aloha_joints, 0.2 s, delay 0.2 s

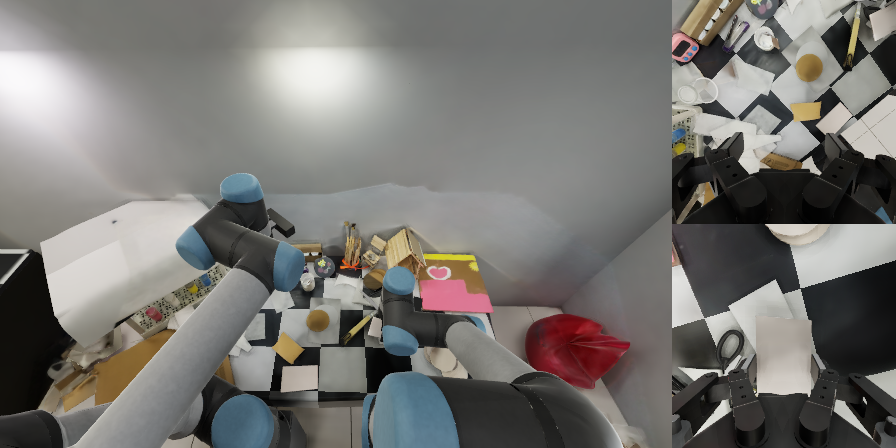R joints -185 -100 150 -141 -90 102, 290 -119 49, 1 0 -100, -96 28 -1, 56. L joints -205 -116 117 -90 -91 18, 327 219 301, -3 0 -100, -68 -73 3, 85. Camera -102 21 962, 68 2 -74, 2 -100 -1
[-3.577, -2.016, 2.044, -1.568, -1.590, 0.313, 1.00, -3.222, -1.743, 2.619, -2.455, -1.574, 1.772, 0.66]

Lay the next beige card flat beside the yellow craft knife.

[-3.577, -2.016, 2.044, -1.568, -1.590, 0.313, 1.00, -2.831, -1.721, 2.631, -2.482, -1.574, 1.965, 0.53]
